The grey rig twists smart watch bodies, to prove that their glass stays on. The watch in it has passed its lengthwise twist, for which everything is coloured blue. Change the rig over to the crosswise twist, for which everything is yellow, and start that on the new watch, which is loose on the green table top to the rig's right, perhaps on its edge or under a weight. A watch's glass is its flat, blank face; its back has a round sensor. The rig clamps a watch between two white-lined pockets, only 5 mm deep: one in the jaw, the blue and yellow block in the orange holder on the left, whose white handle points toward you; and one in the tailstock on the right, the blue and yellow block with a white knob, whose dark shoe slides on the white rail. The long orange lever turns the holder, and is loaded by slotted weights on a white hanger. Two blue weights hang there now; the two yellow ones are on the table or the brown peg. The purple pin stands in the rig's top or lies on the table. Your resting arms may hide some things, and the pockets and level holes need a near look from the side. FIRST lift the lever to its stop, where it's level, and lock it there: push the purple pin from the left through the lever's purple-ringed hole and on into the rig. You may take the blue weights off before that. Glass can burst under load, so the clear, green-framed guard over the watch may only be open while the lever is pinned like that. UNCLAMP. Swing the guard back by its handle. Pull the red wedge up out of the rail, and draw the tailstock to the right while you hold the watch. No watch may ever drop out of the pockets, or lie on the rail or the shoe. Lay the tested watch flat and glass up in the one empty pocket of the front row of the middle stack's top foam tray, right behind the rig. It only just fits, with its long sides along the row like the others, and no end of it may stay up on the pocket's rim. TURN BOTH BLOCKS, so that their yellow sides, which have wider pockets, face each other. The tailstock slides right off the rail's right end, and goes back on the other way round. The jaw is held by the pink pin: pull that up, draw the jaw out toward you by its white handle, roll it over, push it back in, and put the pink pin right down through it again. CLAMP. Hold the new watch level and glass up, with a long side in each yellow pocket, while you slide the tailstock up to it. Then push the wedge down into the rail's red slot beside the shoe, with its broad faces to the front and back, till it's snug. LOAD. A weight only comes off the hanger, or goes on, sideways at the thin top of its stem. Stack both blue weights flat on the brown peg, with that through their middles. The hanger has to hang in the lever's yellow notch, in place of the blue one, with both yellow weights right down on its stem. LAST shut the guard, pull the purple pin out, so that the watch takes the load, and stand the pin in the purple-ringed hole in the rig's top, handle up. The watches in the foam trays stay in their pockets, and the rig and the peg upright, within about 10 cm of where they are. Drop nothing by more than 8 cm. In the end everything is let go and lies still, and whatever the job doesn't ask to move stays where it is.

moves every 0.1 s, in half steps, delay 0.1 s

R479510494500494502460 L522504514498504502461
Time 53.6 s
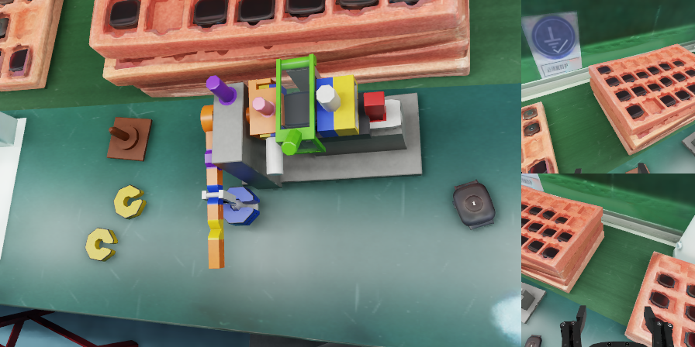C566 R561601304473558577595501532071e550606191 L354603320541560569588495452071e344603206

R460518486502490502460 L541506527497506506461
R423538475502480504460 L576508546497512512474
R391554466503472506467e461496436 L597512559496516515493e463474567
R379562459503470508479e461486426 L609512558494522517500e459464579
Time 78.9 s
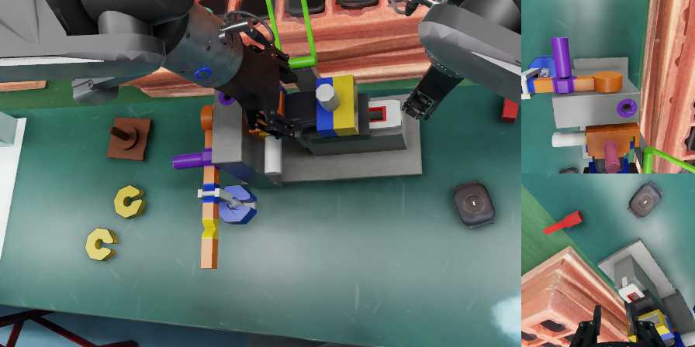C566 R498634307477596517441500420033e571557244 L464633307518598506501494600049e388525290

R480488500500482498500e489464523
R474488501500478498500e485456528
R477484507502476498500
R476484505500478498500
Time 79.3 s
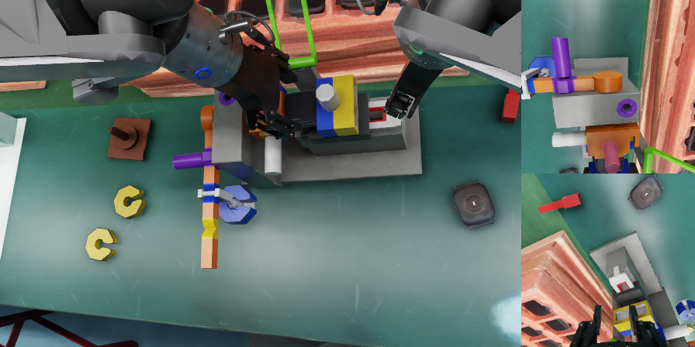C566 R493632307475596513454500411033e568552249 L464633307518598506501494600049e388525290

R478486501500480498500
R478488501502480500500
R462482500500464500500e472450533
R444474500500450498500e453436550
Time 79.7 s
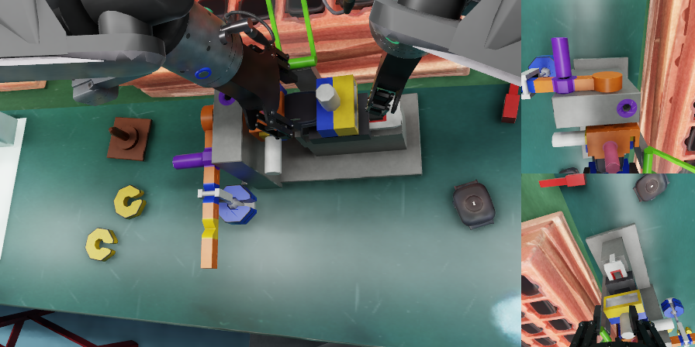C566 R486629306471596507472498404033e564546255 L464633307518598506501494600049e388525290

R451474508504456496500
R458484505502464498500
R474508501500480498500
R486524502500494498500
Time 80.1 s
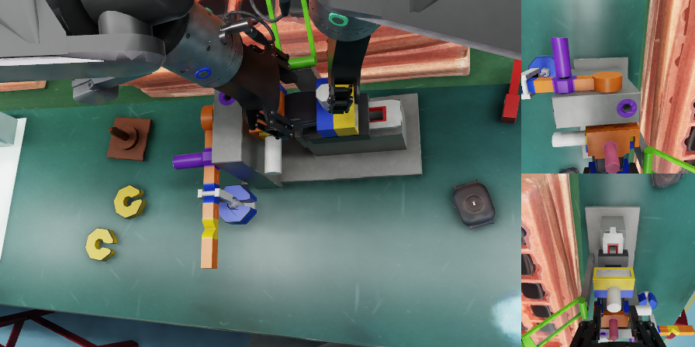C566 R477625307472596501498501400033e557539262 L464633307518598506501494600049e388525290

R496522498
R502510498
R504504500
R504504498
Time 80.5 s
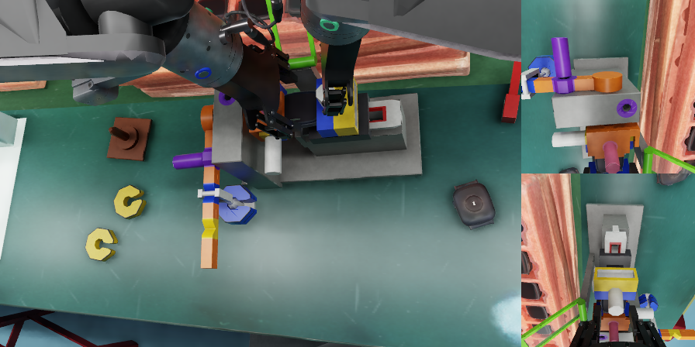C566 R476628307472596500498500400033e556540264 L464633307518598506501494600049e388525290

R504502498
R504502498
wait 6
R494514501 L504516502
R488526501 L506532501
R488532497 L504534500
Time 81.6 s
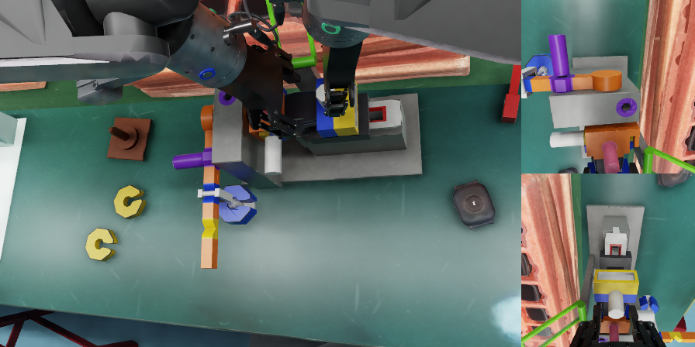C566 R475631307472596501498500400033e555541265 L465637307518598506501494600049e390527291

R490530497 L502530500
R492520499498500500466 L500516502498500500476
R496508498498500500466 L498506500498500500476
R498502500500500502479 L498502500500500500485
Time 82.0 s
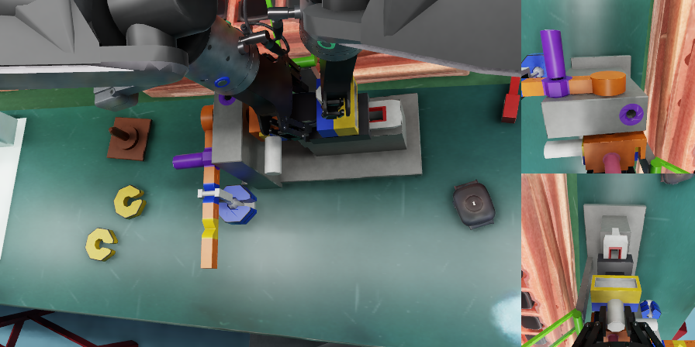C566 R474634307473596500498500400020e554543266 L466639307518598505502495600040e391529292

R498502500500500502480 L498502500500500500486
R498502500500500500480 L498500500500500500486
R498502500500500500480
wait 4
R510498499
R520496498
